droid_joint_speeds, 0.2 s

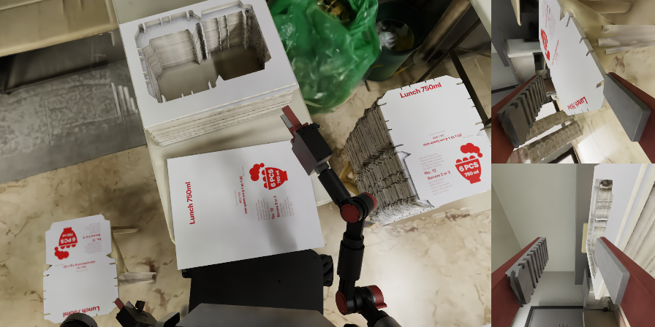R joints 120 -109 -91 -92 33 45 49, 558 -49 307, 84 55 0, 0 0 -100, 39. L joints -30 -117 93 -90 -56 -52 128, 7 483 -193, 43 75 -50, -26 -43 -86, 48. Camera 199 17 1141, 26 4 -97, 6 -100 -2

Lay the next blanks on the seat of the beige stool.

done
